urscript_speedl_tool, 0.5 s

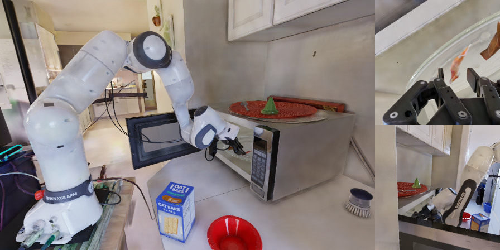R 271 383 831, 64 70 31, -3 -38 92, 42. Camera 491, -1 27 96, 100 4 0

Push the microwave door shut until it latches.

speedl(in_tool([0.083, -0.045, -0.210, 0.12, 0.22, -0.04]), a=5)
rq_move(132)
